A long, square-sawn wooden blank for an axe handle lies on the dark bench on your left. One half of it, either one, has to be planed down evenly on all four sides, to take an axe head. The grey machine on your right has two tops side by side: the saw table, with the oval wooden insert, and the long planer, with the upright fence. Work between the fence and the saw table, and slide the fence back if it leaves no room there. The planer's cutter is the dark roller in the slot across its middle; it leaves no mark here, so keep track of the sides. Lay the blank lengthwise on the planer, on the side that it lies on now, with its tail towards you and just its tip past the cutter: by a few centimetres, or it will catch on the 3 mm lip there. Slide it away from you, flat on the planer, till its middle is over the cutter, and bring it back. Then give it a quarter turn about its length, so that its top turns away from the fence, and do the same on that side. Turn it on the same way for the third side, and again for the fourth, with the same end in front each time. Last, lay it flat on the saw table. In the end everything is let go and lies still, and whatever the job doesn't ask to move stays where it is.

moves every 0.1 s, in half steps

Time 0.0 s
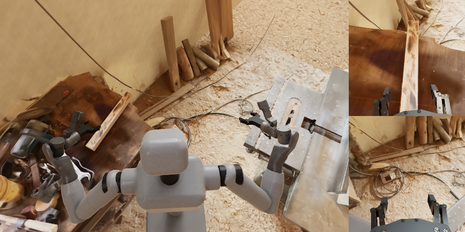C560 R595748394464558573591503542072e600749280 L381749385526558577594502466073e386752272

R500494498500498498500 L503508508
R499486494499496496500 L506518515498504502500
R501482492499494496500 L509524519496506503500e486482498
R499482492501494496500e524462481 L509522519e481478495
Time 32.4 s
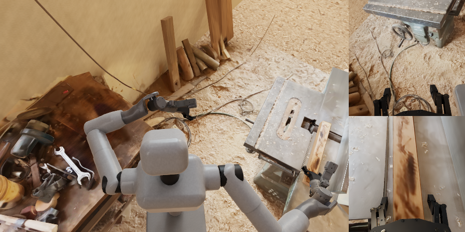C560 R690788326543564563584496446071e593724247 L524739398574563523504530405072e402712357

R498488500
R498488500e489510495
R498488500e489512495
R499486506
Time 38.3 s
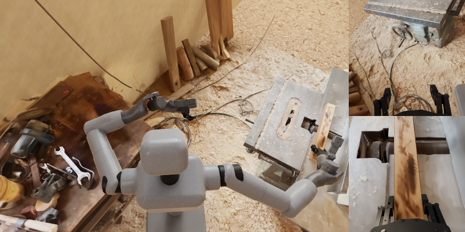C560 R710786359544562565585495447048e612726276 L524739398574563523504530405072e402712357

R486500472
R486500470
R484500470
R489500475
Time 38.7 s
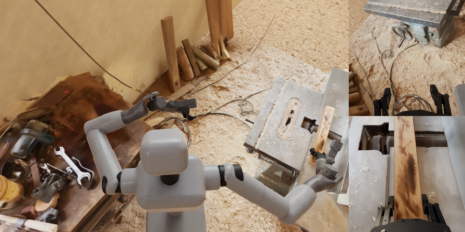C560 R707786354544562565585495447048e610727270 L524739398574563523504530405072e402712357

R489500475
R486500474
R486500470
R486500470
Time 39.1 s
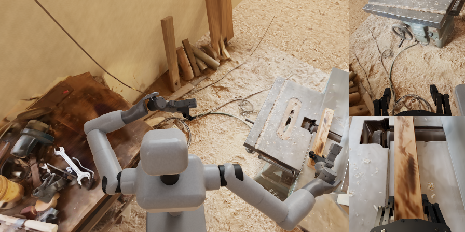C560 R704786349544562565585495447048e607727265 L524739398574563523504530405072e402712357

R486500470
R486498472
R486498472
R487498476
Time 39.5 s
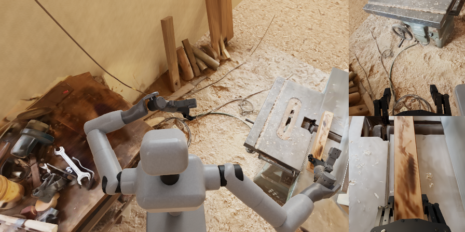C560 R701786344544562565585495447048e604727260 L524739398574563523504530405072e402712357

R487498476
R486498474
R486498472
R486498472
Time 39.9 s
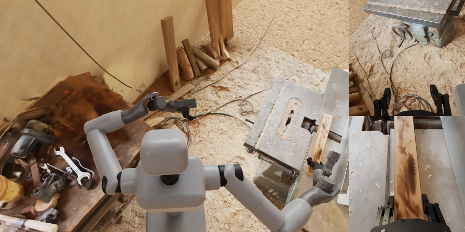C560 R697786339544562565585495447048e601727256 L524739398574563523504530405072e402712357

R486498472
R486498472
R486498474
R487498476
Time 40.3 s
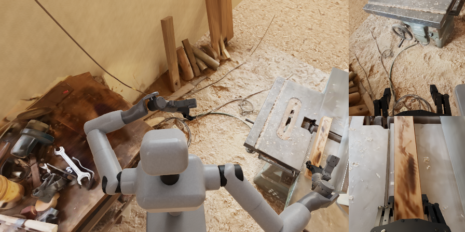C560 R694786334544562565585495447048e597727252 L524739398574563523504530405072e402712357

R489498477
R491498479
R491498481498502498490
R492498483
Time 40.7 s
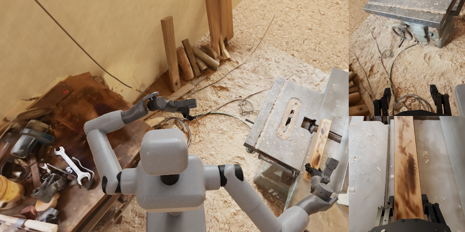C560 R692786331544562564584495447048e595726249 L524739398574563523504530405072e402712357

R494498485
R496498484500500498490
R496498486
R496498486498500498490
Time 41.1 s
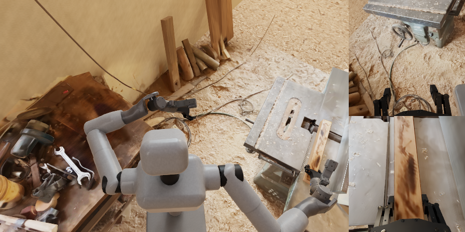C560 R691786328545562564584494447048e593726248 L524739398574563523504530405072e402712357

R496498488
R496498488
R497498490
R497498490499500496490
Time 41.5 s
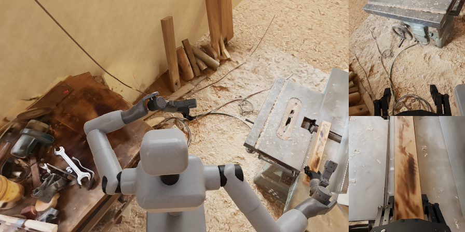C560 R690786327545563564584493447048e592725246 L524739398574563523504530405072e402712357

R497498490
R497498490
R501496494490500485490
R503494495482502472490
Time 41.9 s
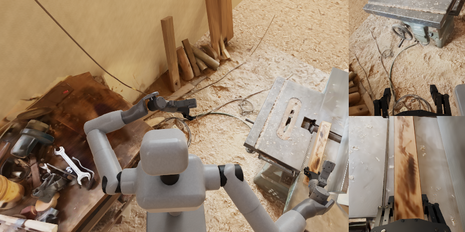C560 R690786326550562561583484447048e590725245 L524739398574563523504530405072e402712357

R501494496480502468490
R499494496482500468490
R501496496480500468490
R502496498480500468490
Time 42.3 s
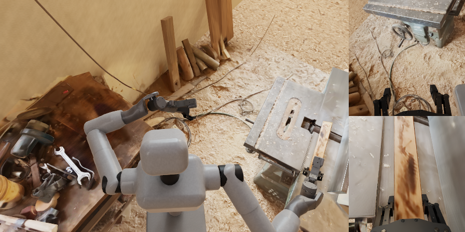C560 R690785325562558553578461450048e587725243 L524739398574563523504530405072e402712357

R500498498480500468490e485514496
R500498498482500468490e486518498
R500500500482502468490
R500500500482500468490
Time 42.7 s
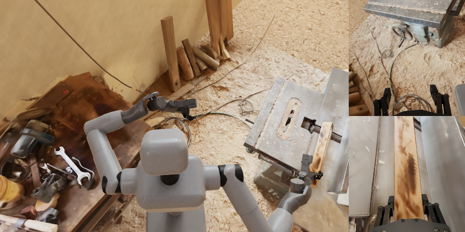C560 R691784324575549544565437458048e585727242 L524739398574563523504530405072e402712357

R498502502482500470490
R500502502482500470490
R500504502480500468490
R500504502480500468490
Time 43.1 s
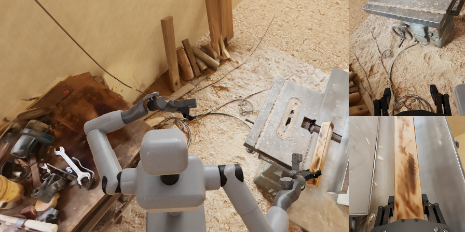C560 R691784324585536538549418469048e585728243 L524739398574563523504530405072e402712357

R500504502489500481490
hold
hold
hold
hold
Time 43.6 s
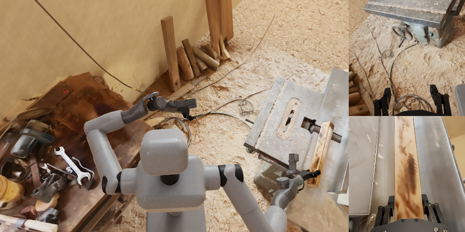C560 R691785324588531537542413473048e586729244 L524739398574563523504530405072e402712357

R500500500500500502514
R500500500500500502507
R500502500500500500506
R498506502
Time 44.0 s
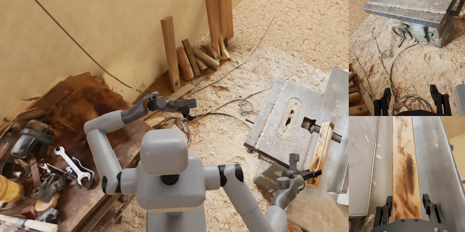C560 R691784324588530536541413473055e586729244 L524739398574563523504530405072e402712357

R498506502
R498506500
R489500506
R479492511
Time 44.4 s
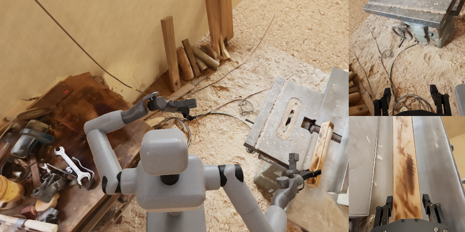C560 R690784325588531536542413473054e586729244 L524739398574563523504530405072e402712357

R476488515
R482482513
R489480510509500509500
R495480505517500520500
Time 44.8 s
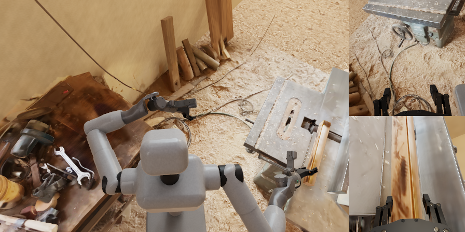C560 R686783327585536538548418470055e585729243 L524739398574563523504530405072e402712357

R504478499520500526500
R510480497520502526500
R513480494520502526500
R513484492520502526500
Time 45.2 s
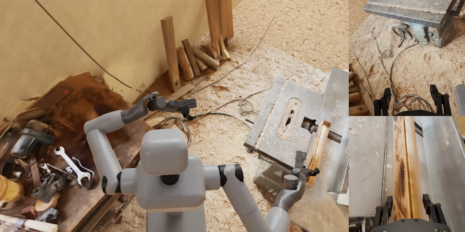C560 R686782328577547543563433461055e584727241 L524739398574563523504530405072e402712357

R515484490518502526500
R513484492518500528500
R515482492520500528500
R517482492520502526500e505506505
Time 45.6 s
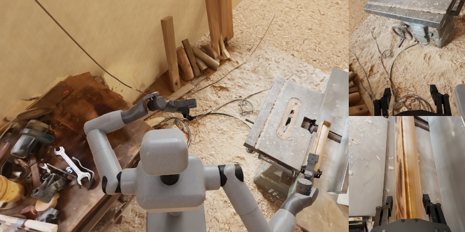C560 R687781327564557551577457452055e585725241 L524739398574563523504530405072e402712357

R517484492518502526500e509508509
R516484496520502528500
R516486496520502528500
R515486494520502528500
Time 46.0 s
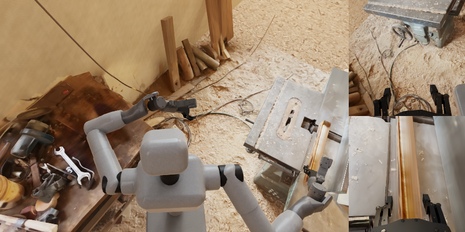C560 R687780326552562558583479448055e587726243 L524739398574563523504530405072e402712357

R515486494520502528500
R517488494518502528500
R514490496510502515500
R512492496
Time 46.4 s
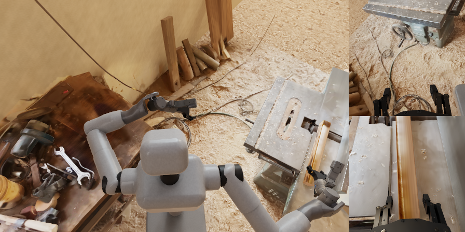C560 R689779325541564566585500447055e591725246 L524739398574563523504530405072e402712357

R506494499
R506494499
R506494501
R504494501
R504496499
hold
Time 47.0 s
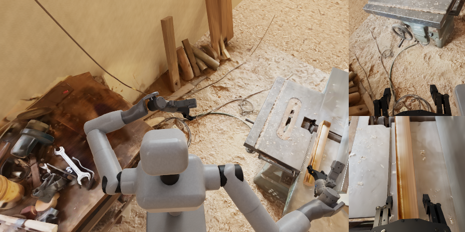C560 R690779325541563566585500447055e591725246 L524739398574563523504530405072e402712357

hold
hold
R500504500500500500517
R500508500500500500517
R498512498500500500511
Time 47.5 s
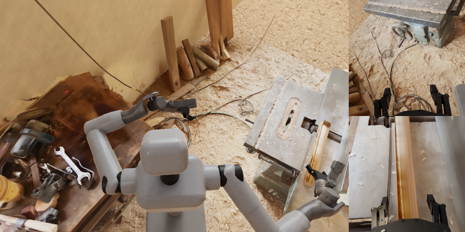C560 R690779326542563566585500447070e591726246 L524739398574563523504530405072e402712357

R498514498
R497514496
R499512496500498502500
R499512496
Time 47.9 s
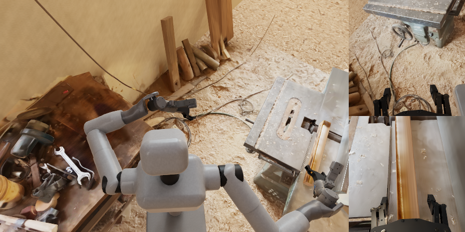C560 R689781325541563566585500447071e591726246 L524739398574563523504530405072e402712357

R498512498
R496512501
R498512498
R499512496
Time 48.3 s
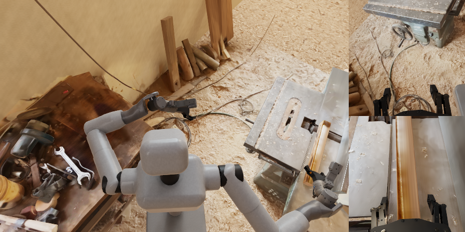C560 R689782325541563567585500448071e591727246 L524739398574563523504530405072e402712357

R498512498
R498512498498498500500
R498510498
R498506498
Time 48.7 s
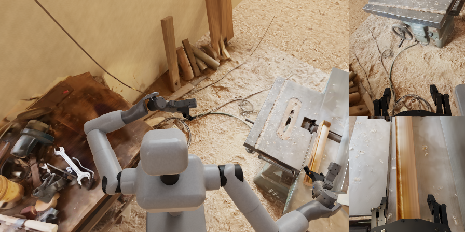C560 R689784325540563566585500448071e591727247 L524739398574563523504530405072e402712357

R498504498
hold
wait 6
R500500500500500500460
R500500500500500500460
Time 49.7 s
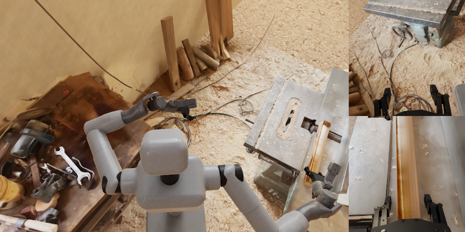C560 R689784325540563566586500448050e591727247 L524739398574563523504530405072e402712357

R500500500500500500460
R500500500500500500460
R500500500500500500461
R500500500500500500461
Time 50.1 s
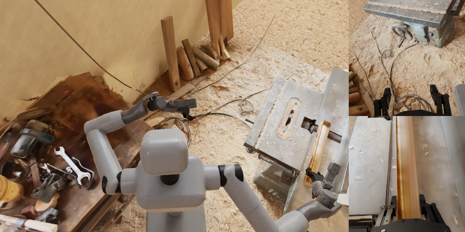C560 R689784325540563566586500448039e592727247 L524739398574563523504530405072e402712357

R500500500500500500461
R508500511
R513500520
R516500528
R516500530
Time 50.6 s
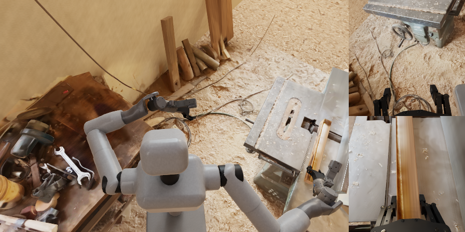C560 R691784328540563566586500448039e594727249 L524739398574563523504530405072e402712357

R516500530
R516500530
R516500530
R511500523
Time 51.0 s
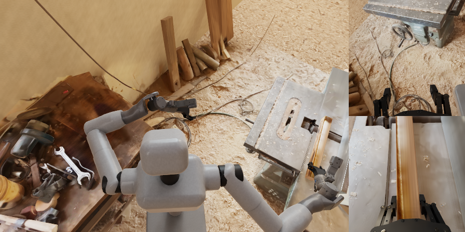C560 R694784333540563566586500448039e598727253 L524739398574563523504530405072e402712357

R511500523
R513500524
R516500530
R516500530500502500490
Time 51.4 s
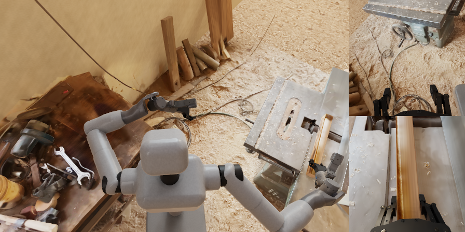C560 R697784337540563566586500448039e600728256 L524739398574563523504530405072e402712357

R516500530
R516500528
R516500528
R511500523
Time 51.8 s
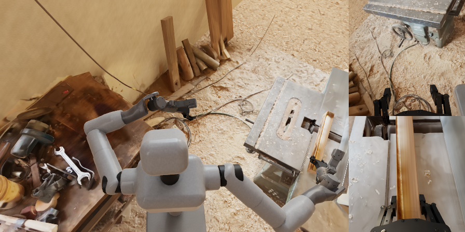C560 R700784342541563566585500448039e604728261 L524739398574563523504530405072e402712357

R511500523
R514500526
R516500530
R516500528
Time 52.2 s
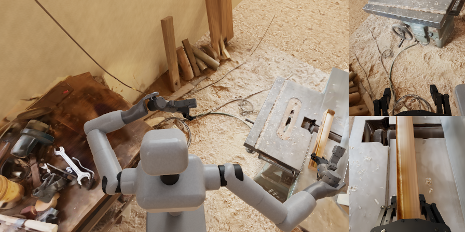C560 R703784347541563566585500448039e607728265 L524739398574563523504530405072e402712357

R516500528
R514498528
R514498530502502500490
R511500523
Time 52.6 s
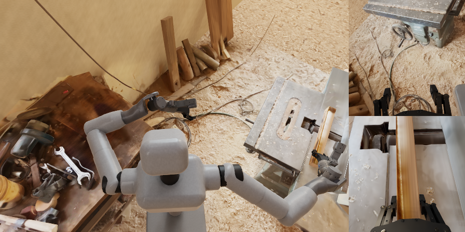C560 R706784352541563566585500447039e609728270 L524739398574563523504530405072e402712357

R511500523
R514498526
R516498530
R516498530
